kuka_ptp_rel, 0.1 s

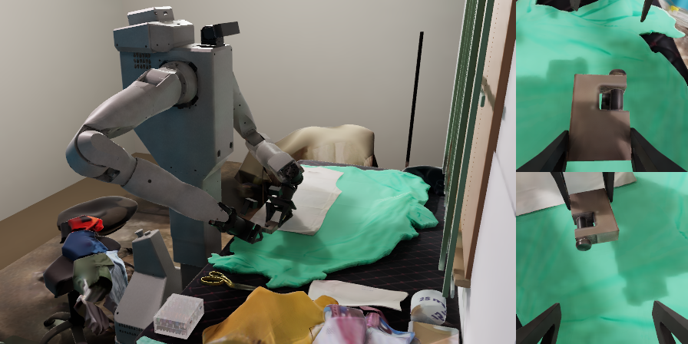R joints 8 -80 39 118 -39 -2 22, 340 -236 94, 27 73 -63, 93 -37 -3, 72. L joints 16 30 -52 -105 -2 27 56, 372 -99 83, -13 -75 -65, -99 16 1, 48. Camera 885 -1651 879, -33 88 -34, 94 35 0

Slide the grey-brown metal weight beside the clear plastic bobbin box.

R: PTP_REL {A1 -1.71, A2 2.47, A3 0.45, A4 -1.12, A5 1.81, A6 0.23, A7 2.74}
R: GRIP(75.0)
L: GRIP(4.7)
